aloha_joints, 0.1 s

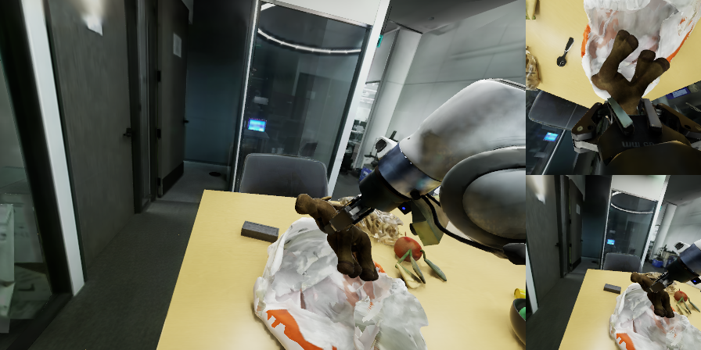R joints 23 -13 6 -144 -4 161 -7, 492 273 205, 44 22 -87, -61 78 -11, 52. Camera 97 518 444, 93 -14 -33, -9 -98 16
[0.405, -0.230, 0.102, -2.513, -0.075, 2.809, -0.114, 0.59]

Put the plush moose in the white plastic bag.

[0.262, -0.206, 0.213, -2.649, -0.269, 3.074, 0.102, 0.13]
